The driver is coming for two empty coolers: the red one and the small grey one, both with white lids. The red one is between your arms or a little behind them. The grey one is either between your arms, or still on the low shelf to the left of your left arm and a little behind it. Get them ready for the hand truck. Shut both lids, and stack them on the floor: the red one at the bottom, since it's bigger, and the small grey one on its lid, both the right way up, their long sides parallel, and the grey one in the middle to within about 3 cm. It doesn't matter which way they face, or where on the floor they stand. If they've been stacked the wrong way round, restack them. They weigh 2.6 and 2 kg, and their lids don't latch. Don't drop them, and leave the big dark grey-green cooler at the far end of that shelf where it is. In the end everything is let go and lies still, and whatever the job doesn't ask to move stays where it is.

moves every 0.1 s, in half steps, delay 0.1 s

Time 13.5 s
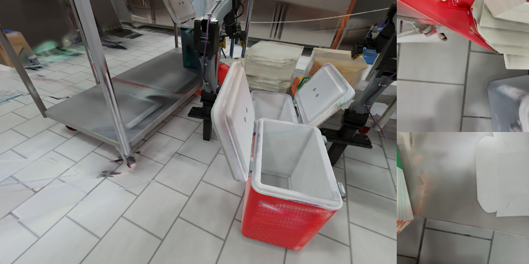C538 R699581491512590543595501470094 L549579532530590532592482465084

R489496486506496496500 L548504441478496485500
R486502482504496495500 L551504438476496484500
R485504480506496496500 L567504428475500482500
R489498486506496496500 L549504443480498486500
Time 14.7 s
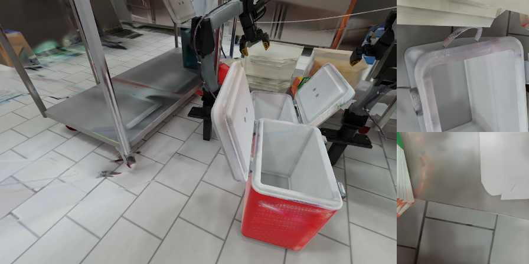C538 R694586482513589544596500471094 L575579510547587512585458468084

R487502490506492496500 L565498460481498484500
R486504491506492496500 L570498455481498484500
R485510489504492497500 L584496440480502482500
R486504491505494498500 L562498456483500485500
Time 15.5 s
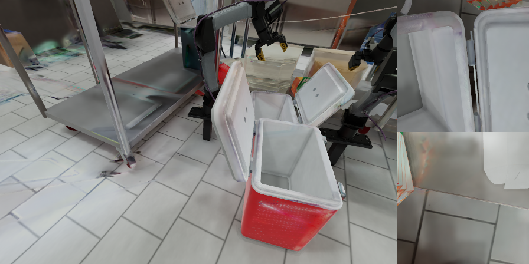C538 R691589478513589544596500472094 L592579497557582501579446473084

R490502498505494498500 L563494455483500485500
R490504498505494498500 L568492450481500484500
R489506495505494498500 L580492438480502482500
R488500497505494498500 L564492453483502485500
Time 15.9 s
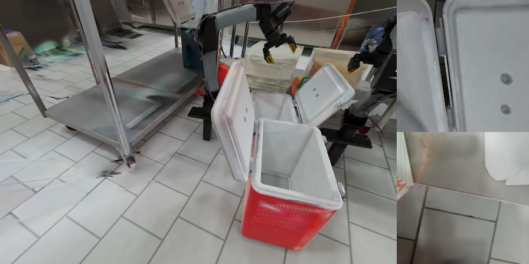C538 R690591476513589544596499473094 L602579489562578494575439476084

R489498499506494496500 L559490459485500484500
R491500500505492498500 L553488463484500486500
R492502498505494498500 L553488458485502484500
R494500499505494498500 L549492461486502487500
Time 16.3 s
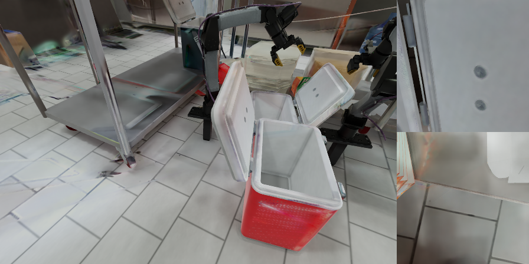C538 R689592475513588545596499474094 L609579483566575490572434480084

R493500501505494498500 L544490468488502488500
R495498502505496498500 L532492473491502491500
R495498502505496498500 L529494476493502492500
R495498502505496498500 L526492477493504492500
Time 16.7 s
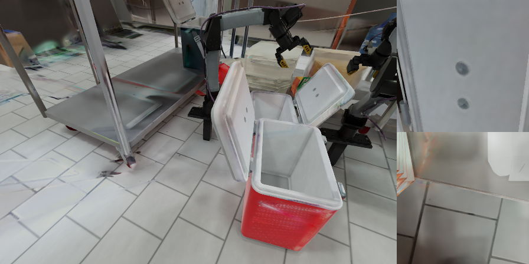C538 R689593474513588545597499474094 L614579480568572487570431482084

R495498502505496498500 L528492478493504492500
R495498502505496498500 L528494478493504492500
R495498502505496498500 L529492476493504492500
R495498502505494498500 L526490477493504492500
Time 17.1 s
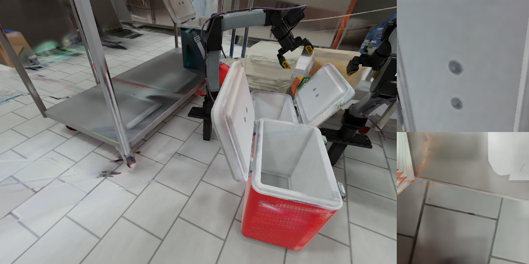C538 R689593474513588545597499474094 L616579478569571486569430483084

R495496502505496498500 L522490482493504492500
R496496505505496498500 L518490484494504493500
R496496505505496498500 L516488485494504493500
R496496505505496498500 L513490486496504494500
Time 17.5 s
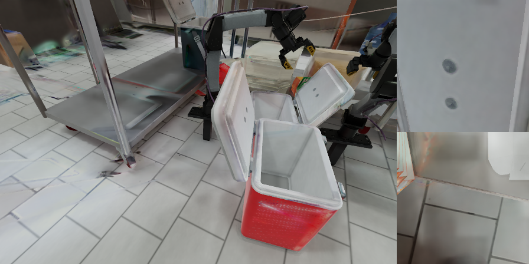C538 R689593474513588545597499474094 L617579477569570486569429484084

R496496505505496498500 L513490486496504494500
R496496503 L511490485496504494500
R496498503 L510492487495504496500
L508494493
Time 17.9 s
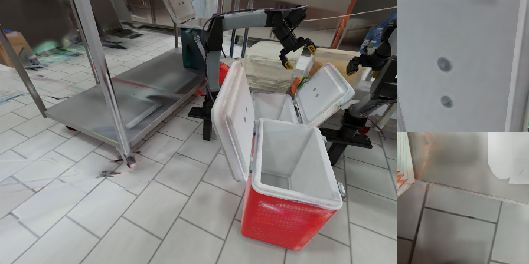C538 R688593474514587547597498475094 L618579476570569484567428484084

L504496495
L503494499
L500492500
L500492500
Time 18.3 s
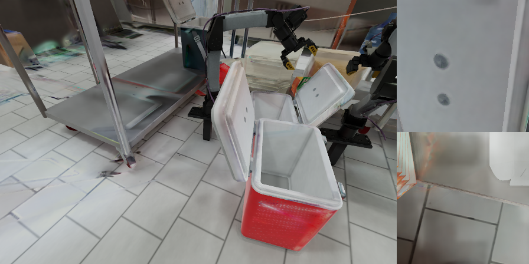C538 R688593474513587548597499476094 L619579475570569483567428485084

L500494500
L500494500
hold
hold
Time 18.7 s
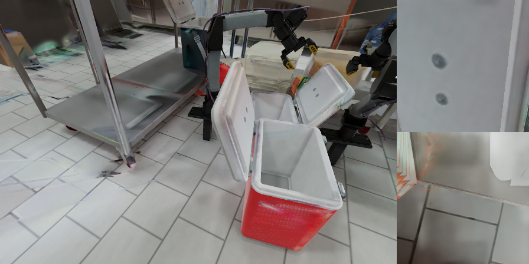C538 R688593474513587548597499476094 L619578475571568483567427485084

hold
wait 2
R495500502
R487500505499498502500
R474500508
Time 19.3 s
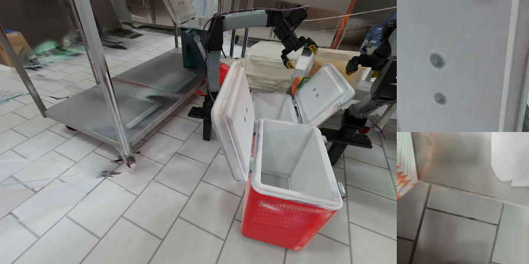C538 R687593474512587548597499477094 L619578475571568483567427485084

R470500508498502499500
R458498509498500499500
R454496509499500497500
R453480515499498497500
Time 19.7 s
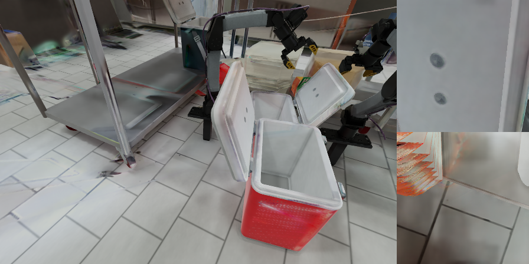C538 R678593476506587549599500488093 L619578475571568483567427485084

R450466521501494498500
R445452527503490499500
R444452531502490501500
R442460530500490500500
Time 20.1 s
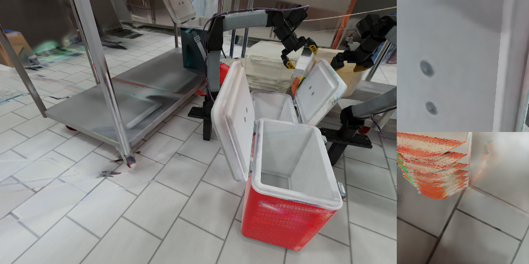C538 R669590479502586550600498498093 L619578475571568483567427485084

R440464529500490500500
R465474519
R468478516501500498500
R471484515499500497500
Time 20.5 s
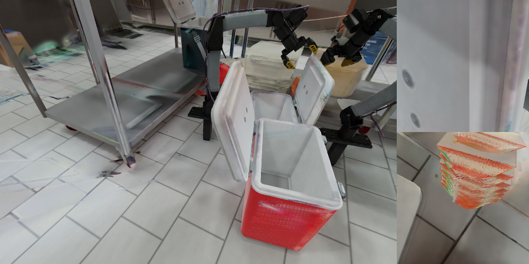C538 R656586485494587549599500512093 L619578475571568483567427485084

R466480517501496498500
R481482513
R487484514502504496500
R489484515504504497500
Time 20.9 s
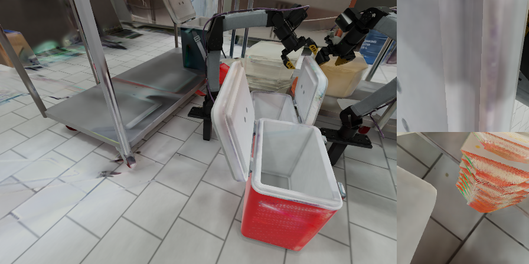C538 R651585486492588547598500517093 L619578475571568483567427485084

R486484516504502497500
R490486517
R491482518505504498500
R491482518505504498500
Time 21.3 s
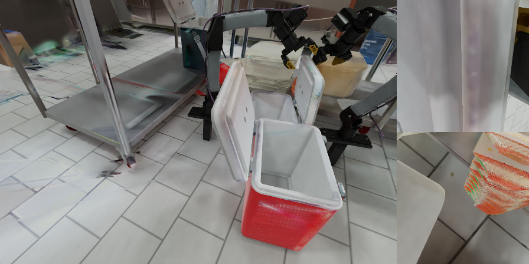C538 R647585487490588546598500521093 L619578475571568483567427485084

R491482520505504498500
R488482521507504499500
R493482519507506499500
R500482518507508499500
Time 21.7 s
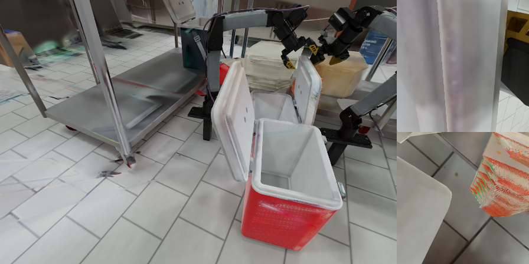C538 R645585487489589545597500523093 L619578475571568483567427485084

R505482518508508497500
R506482516508508497500
R506482516508508497500
R506482516507508499500
R507486514505508498500
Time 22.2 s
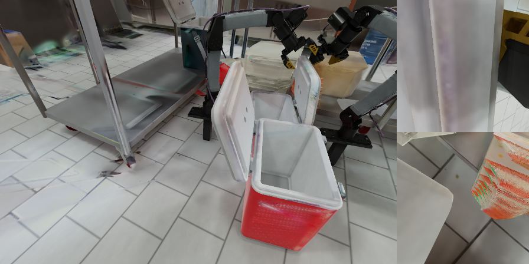C538 R644585488489588546597500523093 L619578475571568483567427485084

R505492509503506499500
R505498504
hold
hold
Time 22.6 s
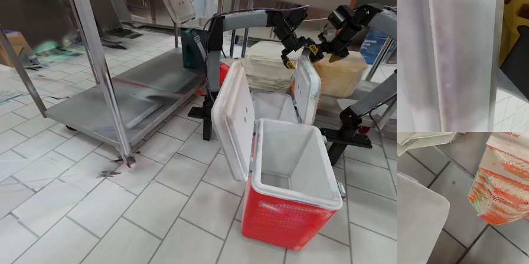C538 R645583489491587548598499520093 L619578475571568483567427485084

hold
R504502497 L502508501502500505494
R506506496498500504500 L504516500503498512494
R511510492494502508500 L499534502505498522481
R512516488492500512500 L493556506507498532484
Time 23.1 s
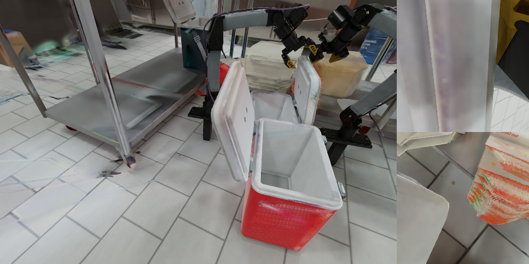C538 R645583489491587548598499520093 L619577475571569483567427485079

R512524479490500517500 L463566513504498524488
R507534470489496519500 L433562520501498512500
R500530471488494516500 L436544519
R496532471489492519500 L428532521500500491500
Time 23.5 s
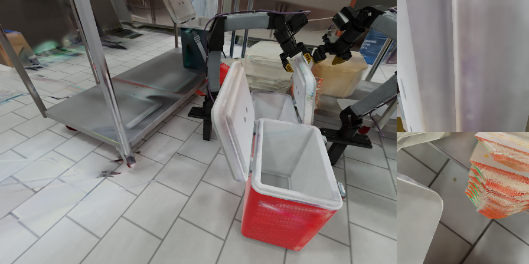C538 R648585488489588546599505514093 L614586475563576484574435484060

R494538471488492521500 L437518526499500478500
R497540470487492518500 L446516521498502475500
R491538467488492521500 L454508518497504468500
R486538465489492524500 L464504516496508461500
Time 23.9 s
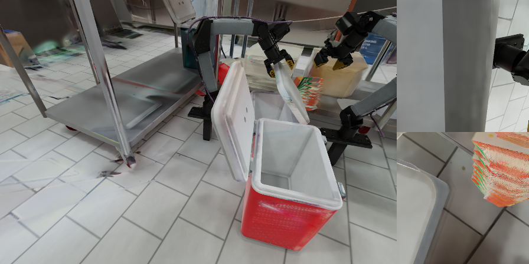C538 R650589486483589542598513513093 L600593478564576486575435487060

R487538467487492523500 L469504514497508463500
R484540464487494523500 L468510512498508462500
R479542464488494525500 L471512511498510457500
R479542466487494523500 L474512508497510459500
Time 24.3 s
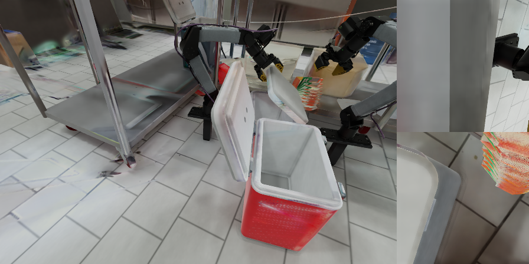C538 R649594482476589538597521511093 L591599481571569484568427490060

R475542464488496525500 L474516508499510460500
R472542465487496527500 L480518506500510458500
R476540467488498525500 L488512503500510462500
R473542463486498529500 L490518502501512465500
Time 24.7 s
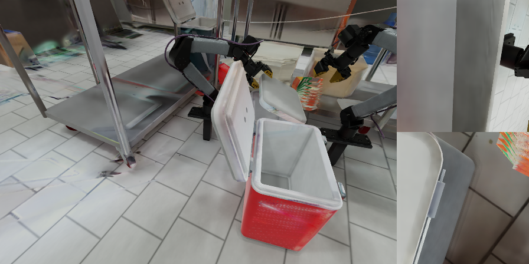C538 R648600478469589533595530510093 L583608483578561483561421494060

R467546462486500531500 L497520501503512466500
R460554454482500534500 L498530499504512469500
R455554455481500535500 L499530497505512471500
R450552457483500536500 L496506503507512470500
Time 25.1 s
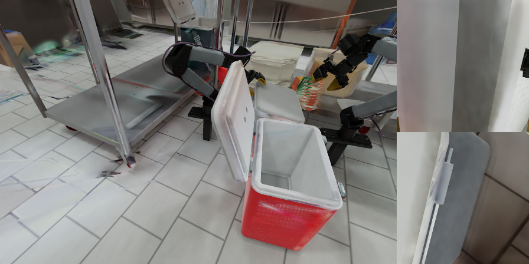C538 R645607473460587529592540506093 L579619484581557482557418496060

R445552457483500536500 L489486508509512467500
R440548459483500536500 L478472509511512472500
R441546461482500538500 L467470504512514479500
R441542466482500538500 L467462485520526481500
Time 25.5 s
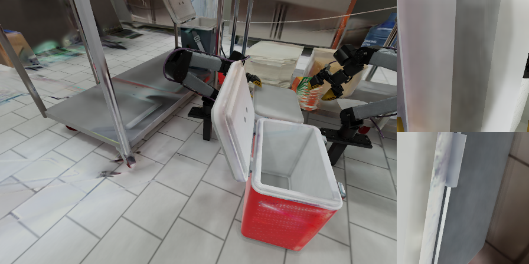C538 R639616468450583524586551500093 L575621486585551484551414496060

R440542467482502538500 L467460467526536486500
R437536470482500538500 L472458451532544484500
R436534472482500538500 L474458448534546483500
R440526478483500536500 L475466446534546483500
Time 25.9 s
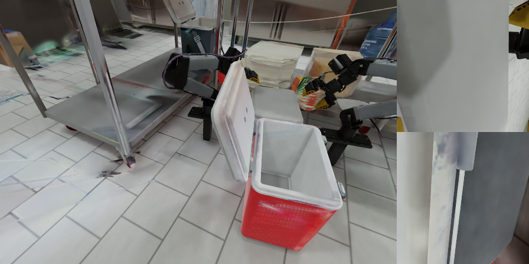C538 R632623464440578519578562494093 L571614484586546480542412478060

R444522483484500534500 L475468444533544482500
R451514486486500531496 L475466444534546480500
R455512488487500527500 L474466442534546479500
R462508487489498524500 L475462440533548478500
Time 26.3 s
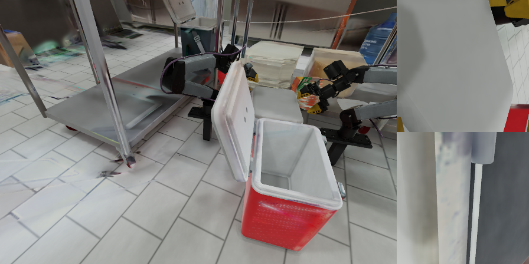C538 R626627463432572517571569488092 L569610480586544474531415458060

R469508486491496520500 L474462437533548478500
R478506485492494516500 L472462438533548478505
R483508483494492513500 L472462438533548478505
R490510480494492508500 L471462440531548477506
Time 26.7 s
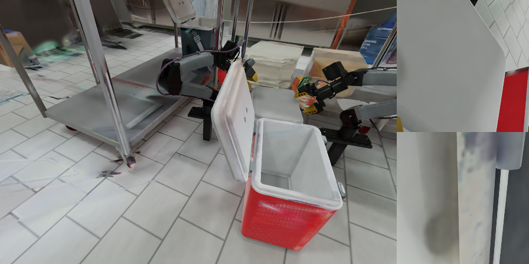C538 R622626464427566518565575485090 L565604472583542463511423437063

R491512478493492506500 L468464441531548477500
R493514477493490506500 L467466443529548476505
R495514478493490506500 L467466443529548476500
R496512480494492504500 L465466444529548476505
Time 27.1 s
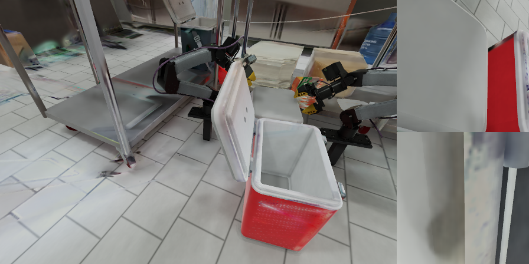C538 R622627463426565516563576485090 L562599465578541453490434425069

R496504489496494503500 L466468446529548476500
R498500495 L464470450529546476505
L465472453526546477500
L466474455526546477505
